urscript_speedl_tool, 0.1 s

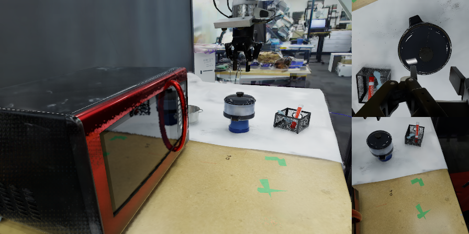R 242 142 887, 0 100 -1, -71 0 70, 50. Camera 394, -2 35 94, 100 4 0

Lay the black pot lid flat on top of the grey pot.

halt
